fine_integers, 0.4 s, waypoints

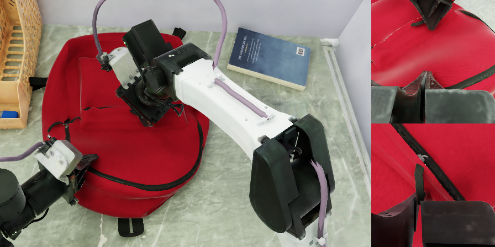R 418 -18 70, 26 31 -91, 79 -61 1, 7. L 307 82 103, 73 -68 -11, -68 -73 -3, 0. Camera 5 -4 760, 50 -12 -86, -5 -99 12
41803,-1771,7050,-26146,-12878,-5616,684,30693,8225,10281,18913,-7785,17187,0

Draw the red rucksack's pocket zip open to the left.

40283,5485,6573,-27898,-8657,-6852,0,29906,8962,7458,19989,-7917,16154,0
